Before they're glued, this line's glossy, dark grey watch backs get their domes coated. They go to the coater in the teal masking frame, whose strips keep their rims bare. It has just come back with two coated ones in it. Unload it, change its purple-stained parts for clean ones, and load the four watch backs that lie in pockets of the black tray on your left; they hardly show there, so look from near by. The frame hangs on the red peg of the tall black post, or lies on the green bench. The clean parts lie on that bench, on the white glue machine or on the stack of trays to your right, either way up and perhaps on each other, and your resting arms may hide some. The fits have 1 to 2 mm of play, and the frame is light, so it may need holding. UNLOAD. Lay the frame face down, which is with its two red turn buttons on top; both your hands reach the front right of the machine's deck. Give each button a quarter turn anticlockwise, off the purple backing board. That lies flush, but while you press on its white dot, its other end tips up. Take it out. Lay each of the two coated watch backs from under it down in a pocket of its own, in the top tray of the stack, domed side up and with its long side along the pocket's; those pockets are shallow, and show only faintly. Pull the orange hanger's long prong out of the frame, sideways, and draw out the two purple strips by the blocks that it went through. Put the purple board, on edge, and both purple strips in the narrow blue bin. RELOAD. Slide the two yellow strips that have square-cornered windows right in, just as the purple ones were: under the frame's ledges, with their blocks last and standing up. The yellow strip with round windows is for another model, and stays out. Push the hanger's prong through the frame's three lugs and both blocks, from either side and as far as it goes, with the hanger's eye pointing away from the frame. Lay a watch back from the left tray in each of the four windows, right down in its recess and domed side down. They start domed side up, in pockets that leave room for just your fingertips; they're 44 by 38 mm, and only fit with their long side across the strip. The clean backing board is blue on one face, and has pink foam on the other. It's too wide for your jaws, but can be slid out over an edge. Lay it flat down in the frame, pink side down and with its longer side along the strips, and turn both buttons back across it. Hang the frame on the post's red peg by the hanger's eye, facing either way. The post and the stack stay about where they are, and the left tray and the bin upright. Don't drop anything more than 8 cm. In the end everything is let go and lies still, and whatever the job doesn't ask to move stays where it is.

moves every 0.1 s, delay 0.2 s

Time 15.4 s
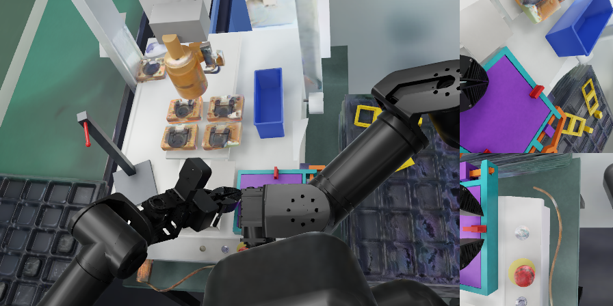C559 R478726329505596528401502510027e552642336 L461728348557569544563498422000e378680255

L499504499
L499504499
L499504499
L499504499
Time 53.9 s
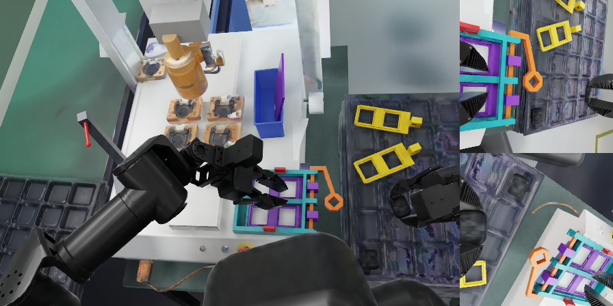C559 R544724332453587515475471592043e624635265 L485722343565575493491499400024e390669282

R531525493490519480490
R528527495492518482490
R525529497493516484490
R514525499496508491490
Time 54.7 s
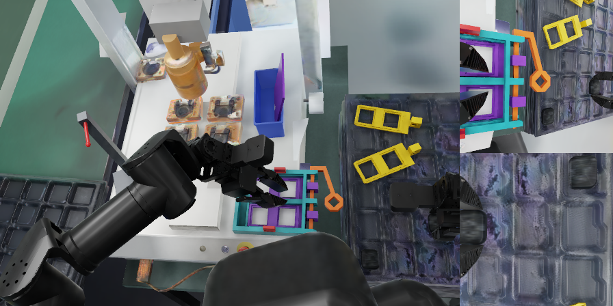C559 R563745329498600507509493599043e619641286 L485724344559580493488500401023e392667285

hold
R500506500 L504504500
R500511500 L507508500
R500512499 L510513500501500500500
R500511500 L512516499
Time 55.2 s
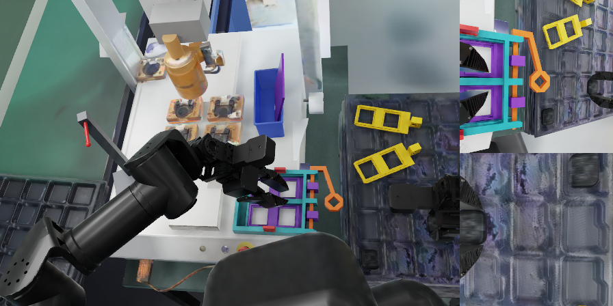C559 R563747330498600507509493599043e619642287 L486725344559580493488501401023e393667286

R500508500 L509512498
R500505500 L505508498
R500502500 L502504500500499499477
L501502499500499499477
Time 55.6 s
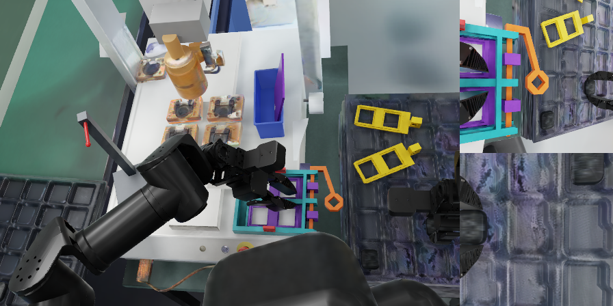C559 R563750330498600507509493599043e618643289 L489729344559580494487501401023e395670287

L500501500500500500486
L500501501500500500491
L500501501500500500491
L500501501501499500491
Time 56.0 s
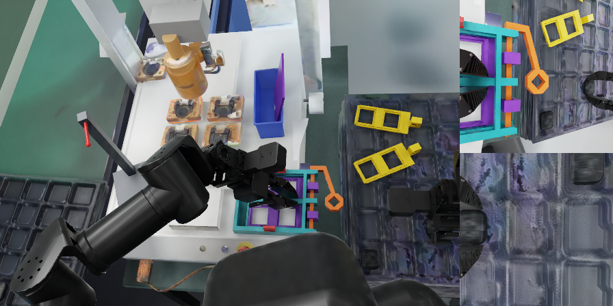C559 R563751330498600507509494599043e618643289 L490730343559580493488501401011e395670286

hold
hold
hold
hold
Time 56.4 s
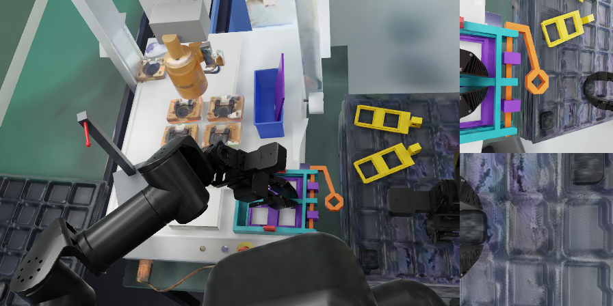C559 R563751330498600507509494599043e618643289 L490730343559580494488501401011e395670286

R500500500500499500514
R500500500500499500508
R500501499499500500506
hold
hold
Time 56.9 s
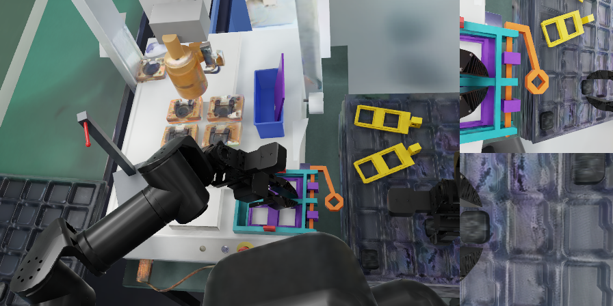C559 R563751330498600507509493599049e618643289 L490730343559580494488501401011e395670286

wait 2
R500492500
R500484499
R491472504502491499500
R482464507502482498500
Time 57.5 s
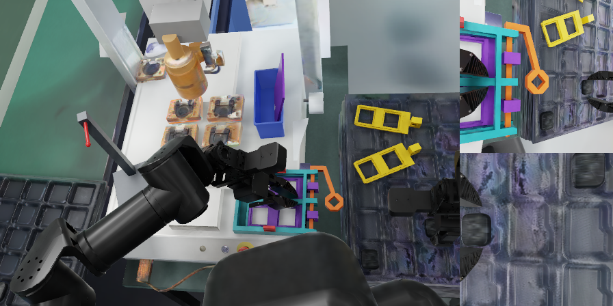C559 R564749329498600505509495599049e618643289 L490730343559580494488501401011e395670286

R472466508502475498493
R467471510503471497493
R466474509502469496489
R467475510502469496492
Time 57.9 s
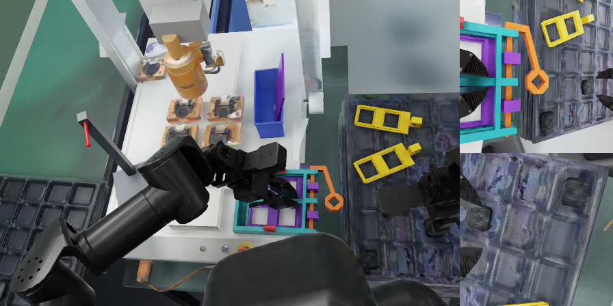C559 R556736332500600508479492598047e618642289 L490730343559580494488501401011e395670286

R468478513503470496490
R468481515503470496493
R468485515503469496490
R469487516503470496492e485507522
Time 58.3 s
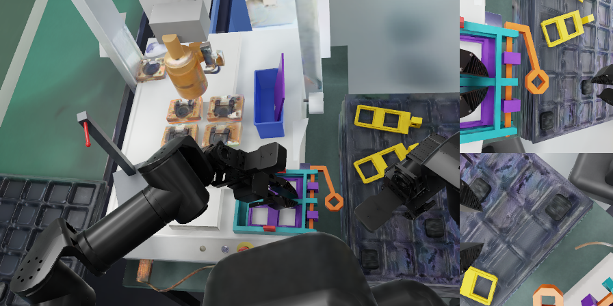C559 R542726336502599511437493577036e615643296 L490730343559580494488501401011e395670286

R469492515503470496489e483510524
R468496514503470496492
R469499514502470496494
R468500515503470496500
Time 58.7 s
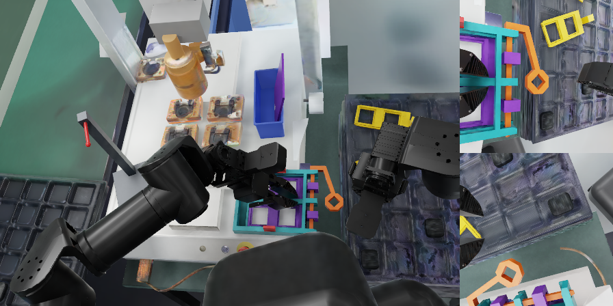C559 R528722341502599515408496539024e608645306 L490730343559580494488501401011e395670286

R470501515503472496500
R472502513502474496500
R480502511502482498500e480505516
R487501508501489499500e487506509
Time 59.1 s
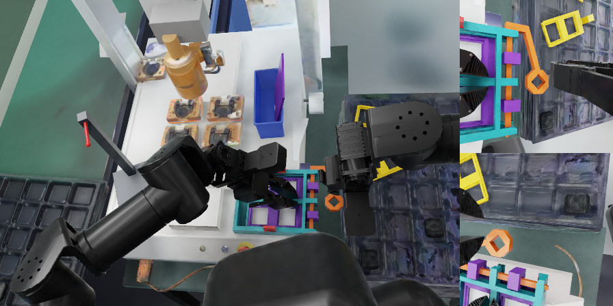C559 R515723346501598519400501496021e598646317 L490730343559580494488501401011e395670286

R494501503500496499500
R498499502
hold
hold
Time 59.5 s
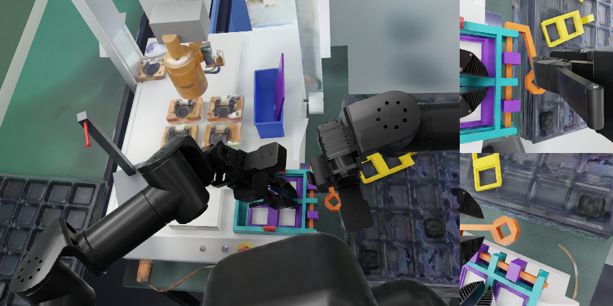C559 R511723348500598520402504482021e592647322 L490730343559580494488501401011e395670286

hold
R499504502499500501500
R499509503497501501500
R500514503497501500500
R500517502
R500514501
